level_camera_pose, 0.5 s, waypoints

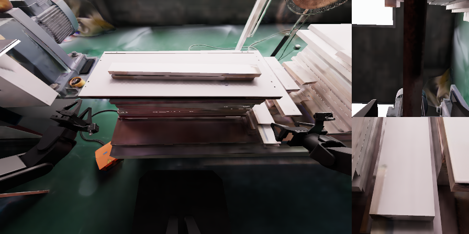R 455 424 207, -2 51 86, 100 -1 3, 98. L -375 364 267, 15 -1 99, 0 100 0, 52. Base. Camera 588, -1 86 51, 100 1 0
R614606302498551586600499503098 L406591317515499599500600500052 B500500500

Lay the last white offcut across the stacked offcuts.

R612608301500551586600500500100
